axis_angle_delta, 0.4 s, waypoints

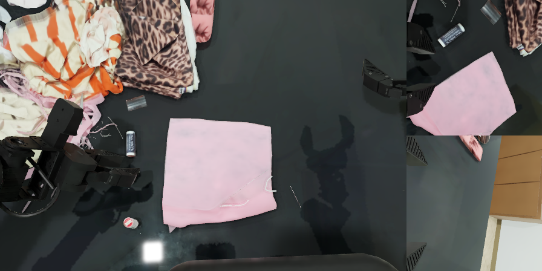R 485 -342 187, 80 21 -56, 27 -96 2, 108. L 300 189 82, 13 -50 -86, -62 -72 32, 48. Camera 146 34 815, 28 -1 -96, -5 -100 0

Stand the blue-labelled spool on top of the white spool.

left position: 6.8 0.7 -0.6; rotation: 0.47 0.54 0.70 24.7; gripper: 4.8
